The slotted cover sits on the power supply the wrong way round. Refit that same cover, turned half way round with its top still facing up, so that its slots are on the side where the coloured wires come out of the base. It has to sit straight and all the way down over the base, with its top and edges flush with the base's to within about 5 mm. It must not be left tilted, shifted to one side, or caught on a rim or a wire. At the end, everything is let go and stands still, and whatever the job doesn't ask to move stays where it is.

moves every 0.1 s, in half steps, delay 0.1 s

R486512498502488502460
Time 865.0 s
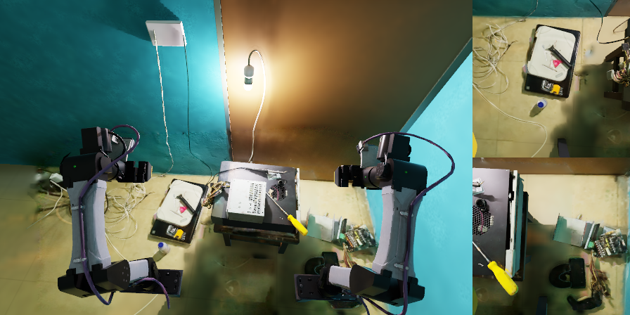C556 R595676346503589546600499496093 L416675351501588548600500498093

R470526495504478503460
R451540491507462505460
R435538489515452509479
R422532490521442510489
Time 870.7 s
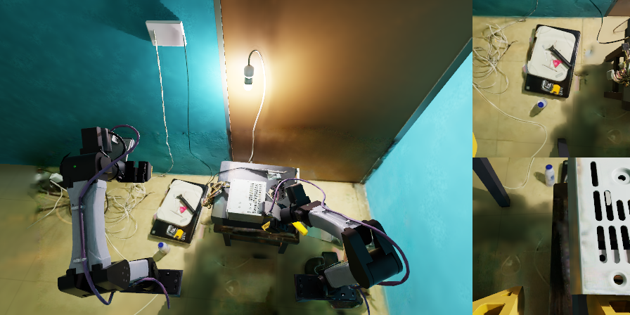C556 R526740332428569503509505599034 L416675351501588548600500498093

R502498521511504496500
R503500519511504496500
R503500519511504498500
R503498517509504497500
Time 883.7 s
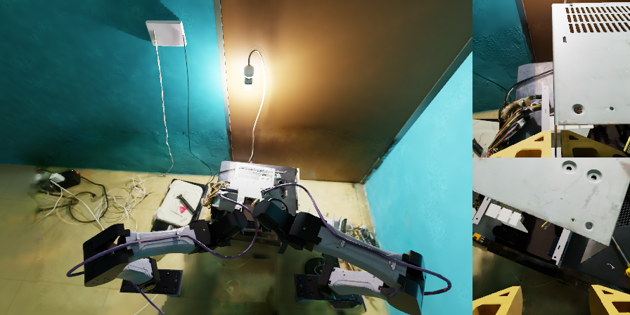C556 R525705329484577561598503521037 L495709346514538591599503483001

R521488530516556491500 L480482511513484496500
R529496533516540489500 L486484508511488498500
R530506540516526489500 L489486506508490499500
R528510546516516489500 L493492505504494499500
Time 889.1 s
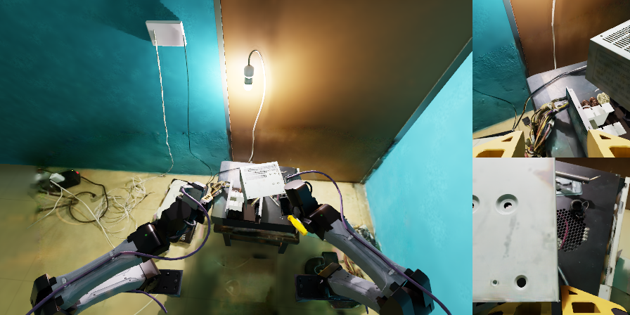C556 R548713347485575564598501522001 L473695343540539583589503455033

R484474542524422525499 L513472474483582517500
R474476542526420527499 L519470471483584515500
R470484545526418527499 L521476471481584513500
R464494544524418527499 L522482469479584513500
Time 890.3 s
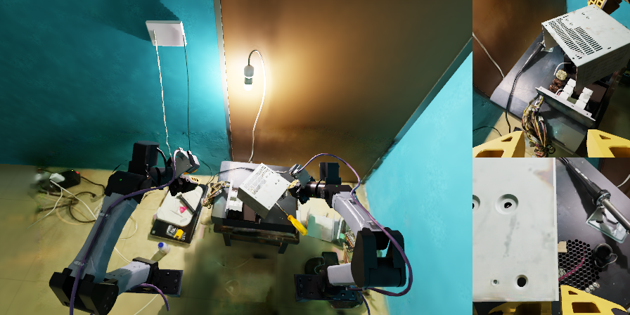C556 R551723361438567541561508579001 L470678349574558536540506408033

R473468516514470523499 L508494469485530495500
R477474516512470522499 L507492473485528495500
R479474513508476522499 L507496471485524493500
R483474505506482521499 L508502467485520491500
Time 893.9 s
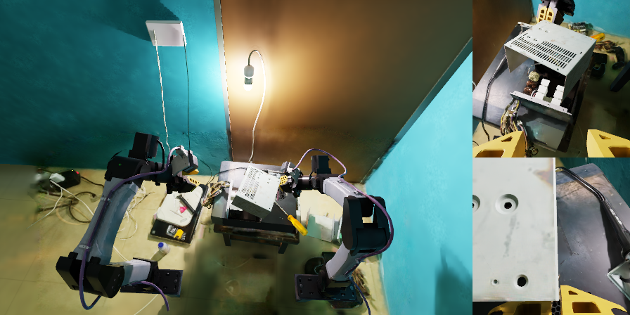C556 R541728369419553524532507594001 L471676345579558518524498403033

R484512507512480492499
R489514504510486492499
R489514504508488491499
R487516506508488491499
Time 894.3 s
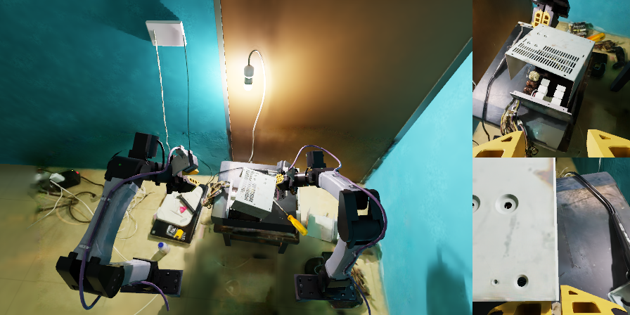C556 R538729370417553518523503597001 L471676345579558518524498403033

R485518505505488493499
R487518504503490492499
R491514503501494492499
R494510501501496494499
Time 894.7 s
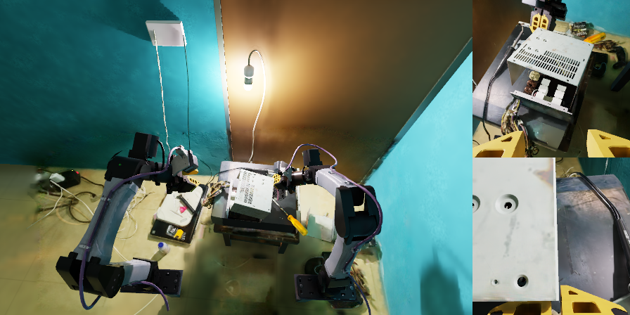C556 R536730371417554514517500599001 L471676345579558518524498403033

R498506500
R498506500
R498506500
R500508500
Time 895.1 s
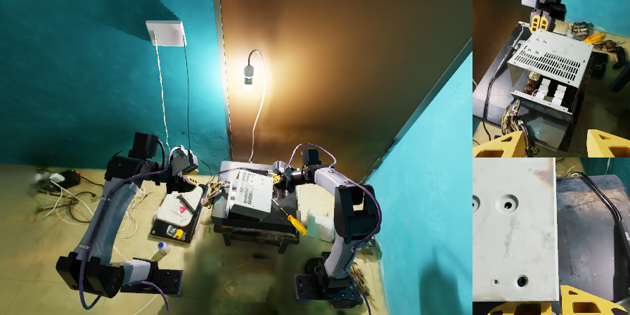C556 R535730371417554514516499599001 L471676345579558518524498403033

R500506500
R500504498
hold
hold
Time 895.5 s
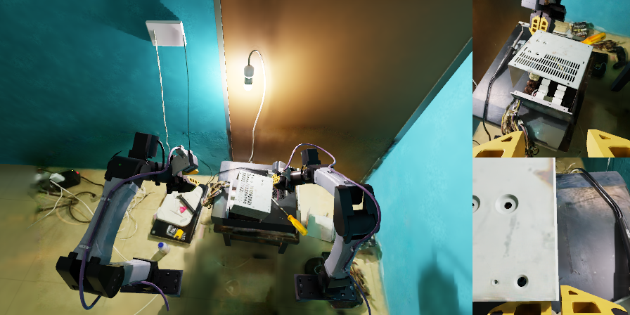C556 R535731371418556514516499599001 L471676345579558518524498403033

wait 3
R494514499
R488530500498498500499
R486544500499498496499
R486550500499500494499
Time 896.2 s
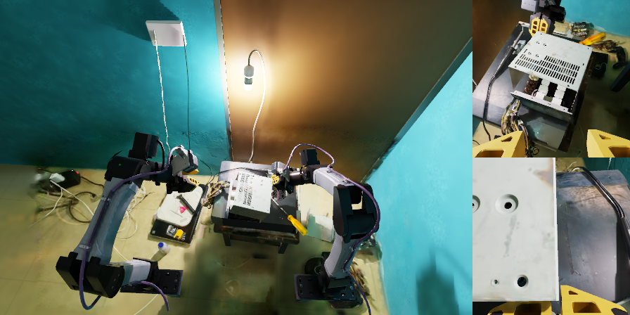C556 R534733371418556513515499599001 L471676345579558518524498403033

R494536501
R494528501500500490499
R492526499497500485499
R488526500497500481499
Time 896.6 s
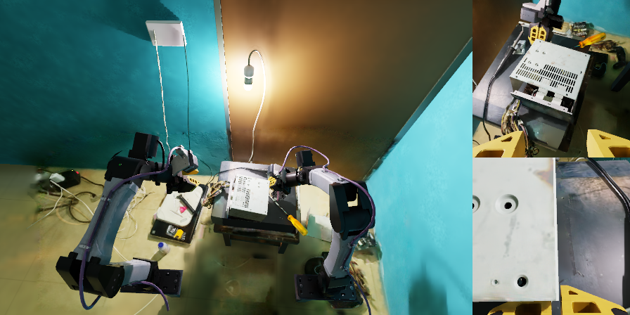C556 R532737372420559512513498599001 L471676345579558518524498403033

R486518502498500479499
R491512503497502483499
R492516501497502485499
R490520500497500483499
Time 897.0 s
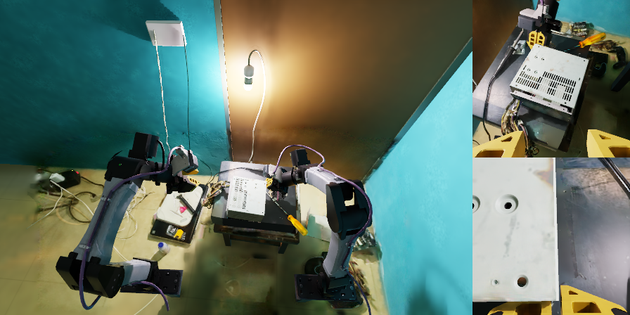C556 R530739372425565511512497599001 L471676345579558518524498403033

R490520500498500486499
R490524500498500486499
R488526500500500488499
R488524500500500488499
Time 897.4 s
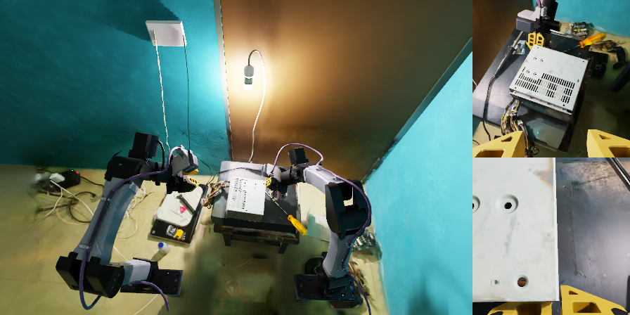C556 R530739372428569510513498599001 L471676345579558518524498403033

R488524500502498490499
R488524500501498492499
R488524500501498492499
R488522500501498492499
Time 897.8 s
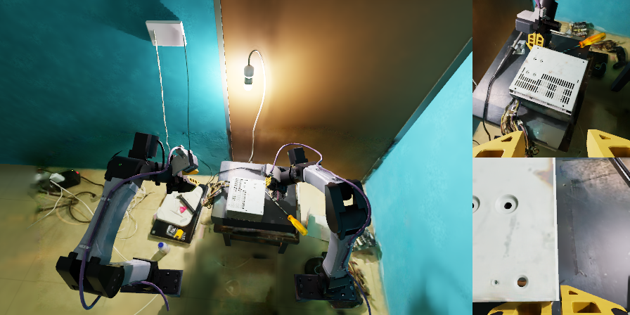C556 R530739372429569510513499599001 L471676345579558518524498403033

R488524500501498492499
R488522500503498492499
R488522500503498492499
R488516500503498492499
R488510500503498492499
R488510500503498492533
R488510500503498492533
R488510498501498494523
R487510494
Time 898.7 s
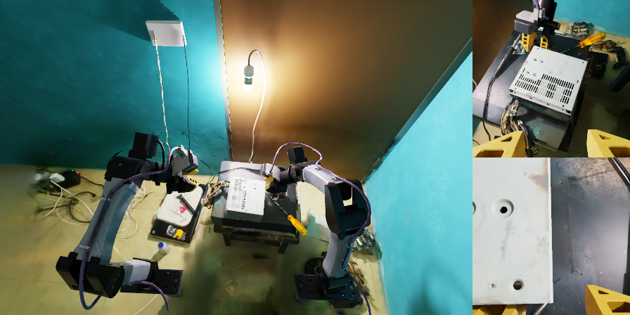C556 R530739373430571511514497599033 L471676345579558518524498403033

R487510494
R487510494
R487508494
R516500489494498487500 L505528507500506500500
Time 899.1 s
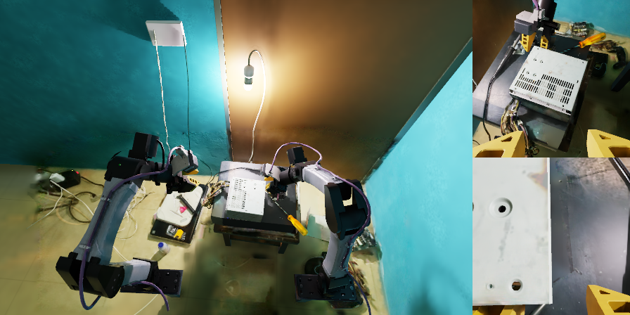C556 R530739373431572512514497599033 L471676345579558518524498403033

R543492485488498476500 L510558512500510500500
R545492486488500476500 L510556512500510500500
R546498482491500472500 L515562519504514499500
R541506475491502472500 L520566526509516497500
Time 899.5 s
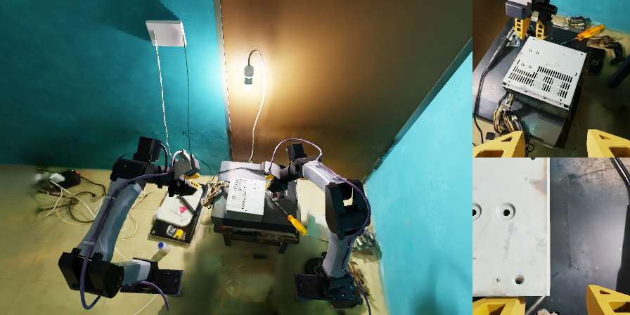C556 R531737373435575509512499599034 L471683346579560516523496403033

R539504474493502468500 L523586529505520497500
R533498484497502473500 L522566522503516496500
R529490483499502471500 L526562523505518495500
R530484481500502467500 L529562519507522493500
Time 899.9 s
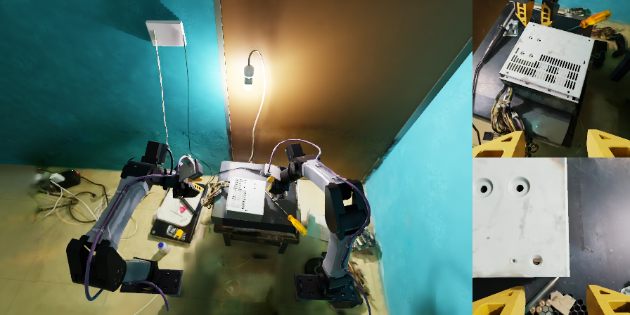C556 R533738370442581505512503599034 L472695349578561513520496402033

R531480475500502464500 L533580520505524493500
R530480481501504470500 L528564513503520494500
R532480479502504468500 L530564513505520495500
R534482480500506465500 L534564514507522493500
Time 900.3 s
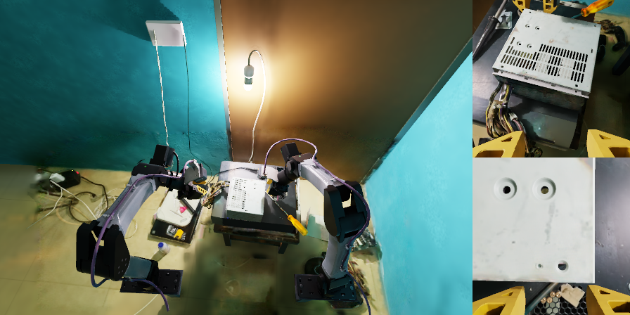C556 R533737367451587503509502600034 L474705351579561509514497401033

R533480475499508461500 L536584516503524492500
R530480479500508467500 L529570509501520494500
R532480479500508465500 L531566510501520492500
R534482478498510463500 L535564510503522492500
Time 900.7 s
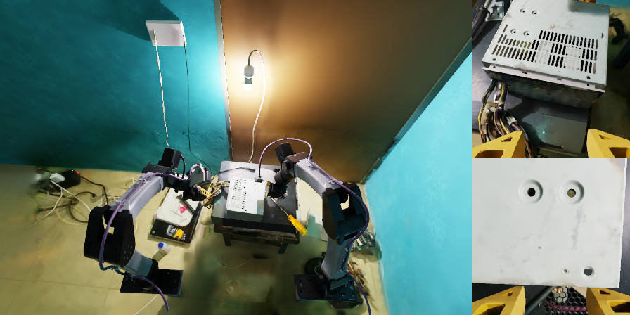C556 R533737364462592501508502600034 L476716354579561505508497400033

R533482475499510461500 L539584509501524492500
R532484479500508467500 L532570502499520494500
R534484478500510465500 L535568500501520492500
R534484478500510464500 L540566503503520492500
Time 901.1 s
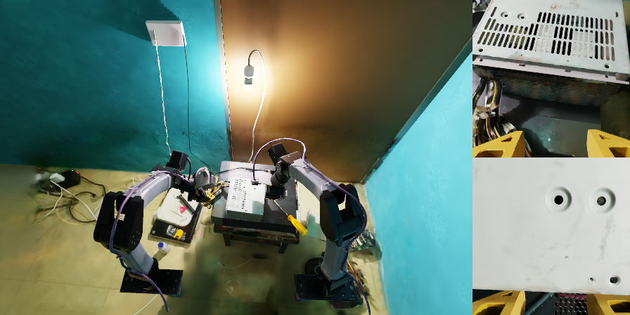C556 R532736361473596500508502600034 L479727356579561500502497400033

R531482475501508460500 L546584504501522492500
R532484481500508467500 L537570498497518493500
R532488481499508469500 L540558495499518492500
R529492483499508469500 L545548496501518492500
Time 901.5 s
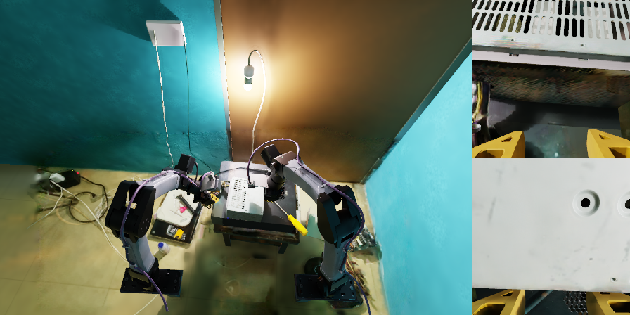C556 R532735359485599500509501600034 L484737358579561495496498400033

R519496487499508471500 L550538493499516492500
R509500494498508477500 L548528490497512493500
R505510497499508484500 L538510494499508492500
R500520500498506486500 L529504497499506494500
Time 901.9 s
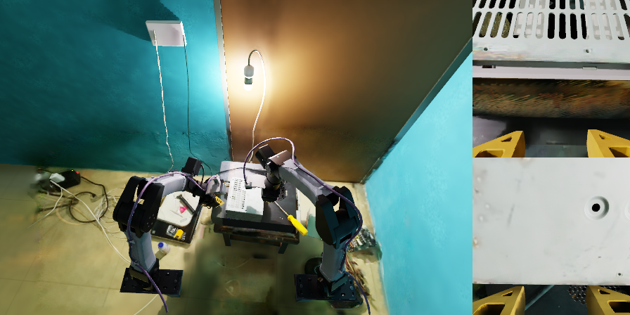C556 R531733357492600501510500599034 L489742357579561492491499400033

R496524501498504487500 L519506495495504495500
R489528502498504489500 L517508493493504495500
R484530501497502493500 L516508493492504497500
R477530502 L516510491492504497500
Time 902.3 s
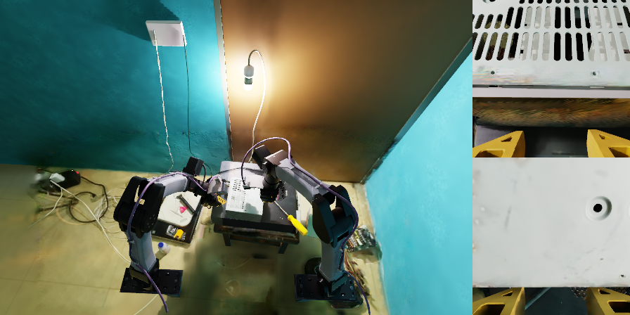C556 R531733357497600500512501599034 L490741358580560493491501400033

R475528504 L516510491492506497500
R469530505 L516510491492506497500
R465532504 L516510491492506497500
R459534505 L516510491492504497500
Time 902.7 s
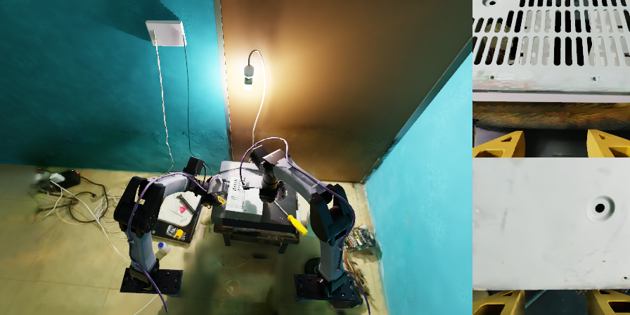C556 R531734357501600499513501599034 L490742358580560493491501400033

R454536506501498506500 L514508492492504497500
R452536506501498508500 L511502498497502495500
R452536506500498510500 L511500498497504495500
R452536508502498513500 L511500498497504495500
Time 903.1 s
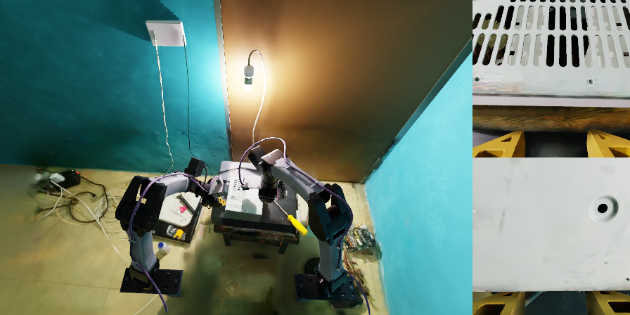C556 R531734357503600499514501599034 L491743357580560492490499400033

R452536508502498513500 L511498498497504495500
R452534508502496513500 L511496498
R452536508502496513500 L511496498
R452536508502496513500 L511496498
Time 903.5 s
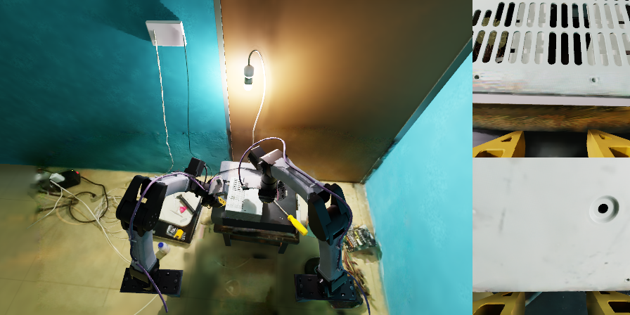C556 R531734357504600499514501599034 L491743357579560491490499400033

R452534508502496513500 L511496498
R452536508502498513500 L511496498
R477528504502498521500 L482486501
R502522500503498529500 L455476504
R523510498504496537500 L440452506
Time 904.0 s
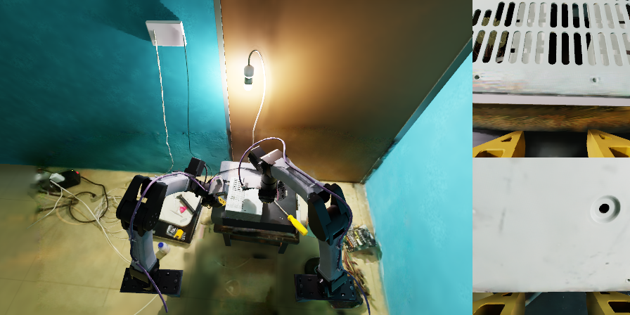C556 R531735356503600498514501599034 L491743357580560491489499401033

R540484503507496540500 L430434506
R552460507512496537500 L433424498
R568432506514498535500 L441392492
R578418497513496533500 L443368488
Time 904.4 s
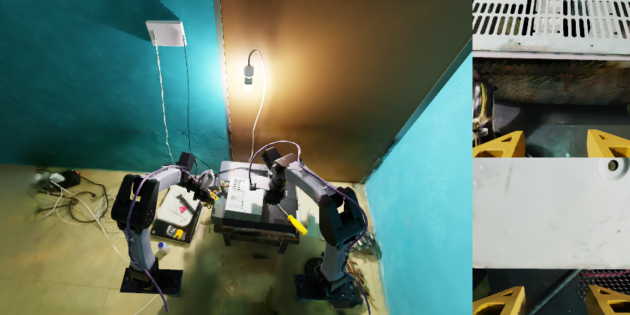C556 R535734356484599499514504599034 L482737360581558490490497401033

R564420493509496528500 L452370485
R551430485504494521500 L459388479
R531462475498494512500 L471432470
R522480478497496506500 L477462470494502501500
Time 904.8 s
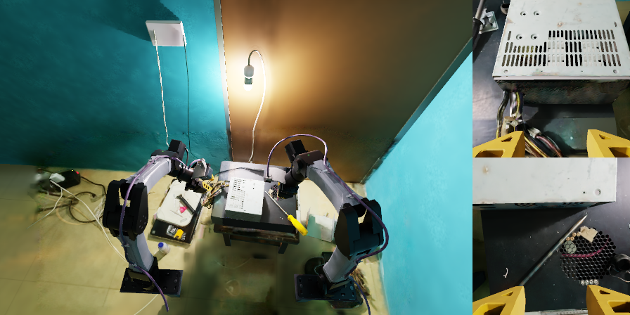C556 R542723358468595505513499599034 L477720362581558491489501401033

R521486483 L482476475
R524486488 L483476483
R526488488 L484476485
R526488490 L484474487
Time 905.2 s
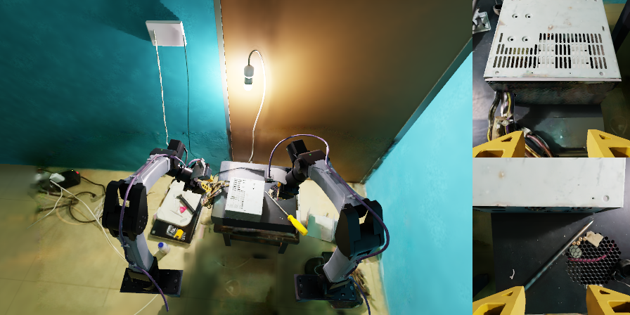C556 R542722357465594503511501599034 L477719360581558489488498401033

R524490490 L486478489
R516498491 L491486492
R510508492 L497496495
R507512495497500495500
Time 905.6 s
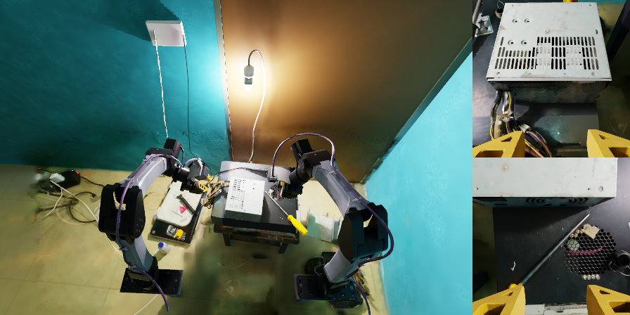C556 R544719356465594505512499599034 L475716359581558490488499401033

R507510497
R504508501
R504506501
R502506500
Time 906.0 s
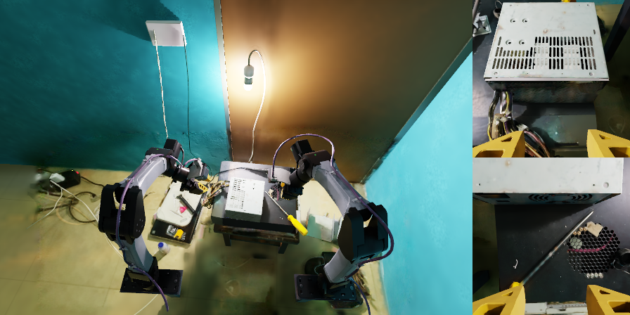C556 R544720355466594504512500599034 L475716359581558490488499401033

R502504500
R500504500
hold
hold
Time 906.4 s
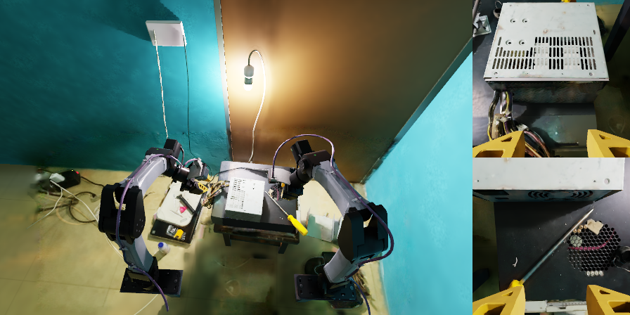C556 R545720355467594504512500599034 L475716359581558489488499401033

hold
hold
hold
hold
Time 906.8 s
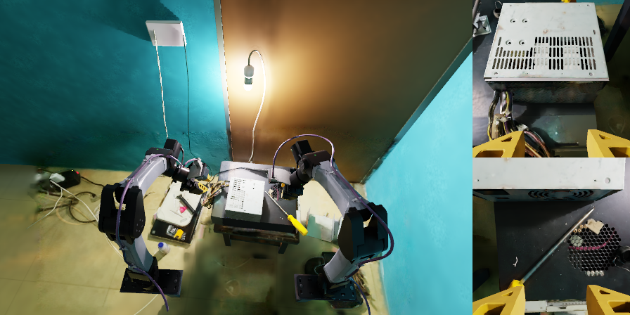C556 R545720355467594504512500599034 L475716359581558489488499401033

hold
hold
hold
hold
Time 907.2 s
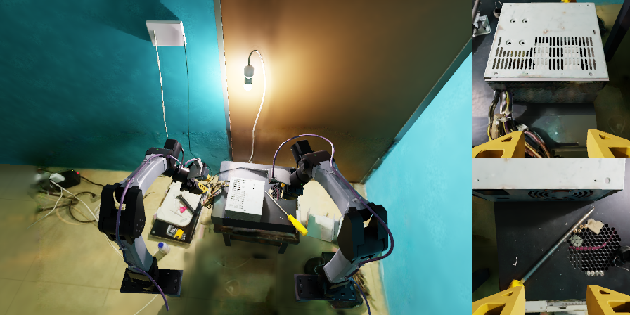C556 R545720355467594504512500599034 L475716359581558489488499401033

hold
hold
hold
hold
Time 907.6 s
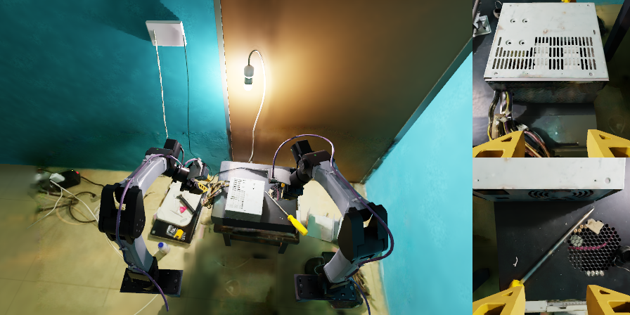C556 R545720355467594504512500599034 L475716359581558489488499401033

done
